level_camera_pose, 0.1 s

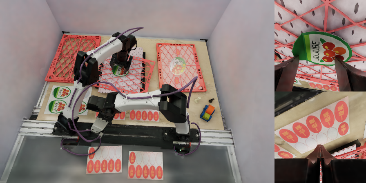R -137 792 286, -24 97 10, -90 -26 36, 0. L -99 802 573, -15 98 15, 95 18 -24, 71. Camera 867, 2 89 46, 100 -2 0
R466698322476597510410474536000 L475701393485598515595518476071

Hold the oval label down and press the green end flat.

L476706396496599514597507475075
